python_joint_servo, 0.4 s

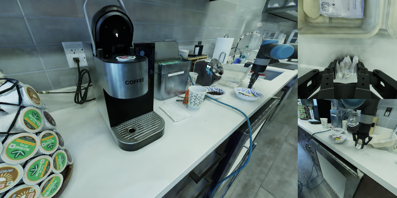R joints -227 -46 67 -111 -90 -57, 612 -469 24, 0 0 -100, 16 -99 0, 34. Camera 364 613 353, 72 -50 -48, -57 -82 0
arm.servo_j([-3.970, -0.809, 1.175, -1.939, -1.574, -0.990])
arm.gripper.move(0.034)

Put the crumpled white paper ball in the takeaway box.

arm.servo_j([-3.969, -0.827, 1.138, -1.877, -1.574, -0.990])
arm.gripper.move(0.000)
